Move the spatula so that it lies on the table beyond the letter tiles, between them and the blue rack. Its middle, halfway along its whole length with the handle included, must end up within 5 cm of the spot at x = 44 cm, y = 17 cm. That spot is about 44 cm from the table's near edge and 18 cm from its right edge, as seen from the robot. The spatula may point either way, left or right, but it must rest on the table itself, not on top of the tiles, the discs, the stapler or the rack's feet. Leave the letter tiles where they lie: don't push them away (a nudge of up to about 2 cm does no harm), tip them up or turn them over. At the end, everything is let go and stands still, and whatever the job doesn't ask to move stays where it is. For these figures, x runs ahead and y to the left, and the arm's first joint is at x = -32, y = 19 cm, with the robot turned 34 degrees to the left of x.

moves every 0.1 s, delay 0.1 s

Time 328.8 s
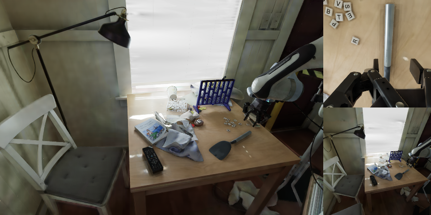C533 R628640428492599512555514418053e640502331

hold
hold
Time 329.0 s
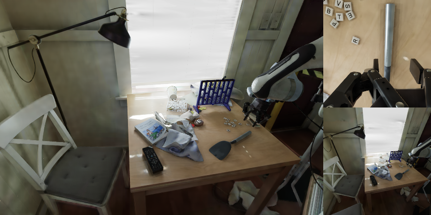C533 R628640428492599512555514418053e640502331

R496509497
R491518496
R488534495
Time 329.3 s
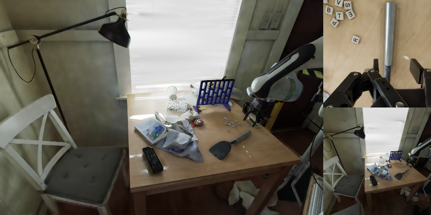C533 R626641427490599511555515418053e639502331

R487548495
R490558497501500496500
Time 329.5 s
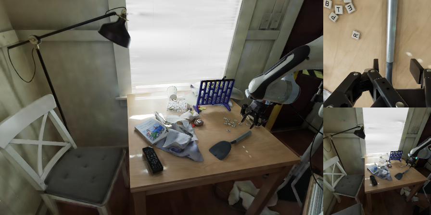C533 R623646426488599511555516418053e636504334

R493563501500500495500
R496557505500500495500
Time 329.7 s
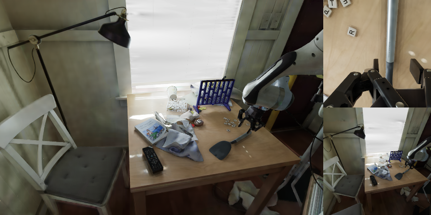C533 R621654424489599511555515418053e630508338

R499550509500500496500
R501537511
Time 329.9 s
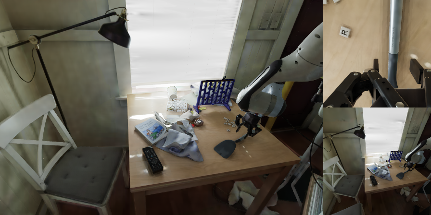C533 R620662424491599510555514418053e626512342

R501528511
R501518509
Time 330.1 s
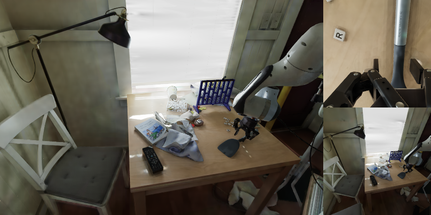C533 R620667425492599510555513417053e623515346

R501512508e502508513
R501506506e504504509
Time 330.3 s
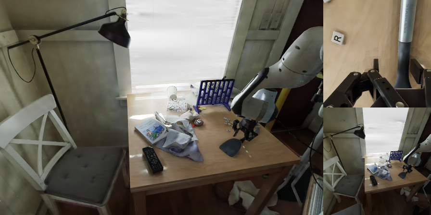C533 R620669426492599510555513417053e623517348

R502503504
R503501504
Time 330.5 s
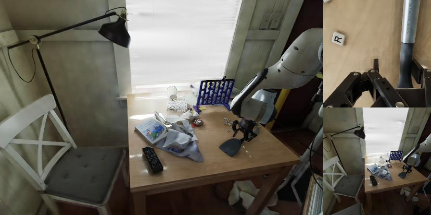C533 R620670426491599511554514417053e623517349

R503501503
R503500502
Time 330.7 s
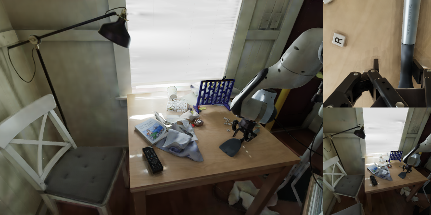C533 R620670427491599511554514417053e624517349

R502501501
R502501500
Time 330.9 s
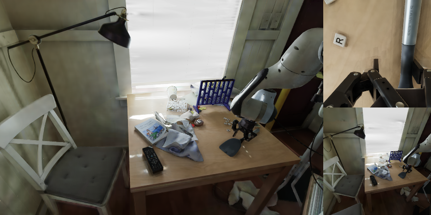C533 R620670427492599511556514418053e624517349

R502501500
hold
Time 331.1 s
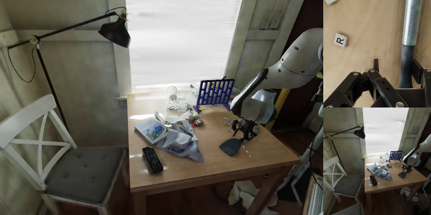C533 R620670427492599511556514418053e624517349

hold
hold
